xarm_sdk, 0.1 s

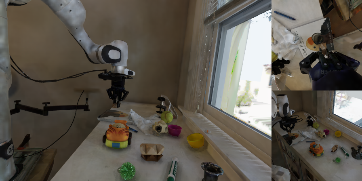R 437 279 57, 0 0 -100, -79 62 -1, 21. Camera 329 -562 266, 24 96 -14, 97 -23 8
arm.set_servo_cartesian([437.5, 278.7, 57.5, -179.6, 0.0, -128.2])
arm.set_gripper_position(202)

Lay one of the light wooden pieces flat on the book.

arm.set_servo_cartesian([439.0, 279.0, 57.1, -179.7, -0.1, -128.3])
arm.set_gripper_position(0)
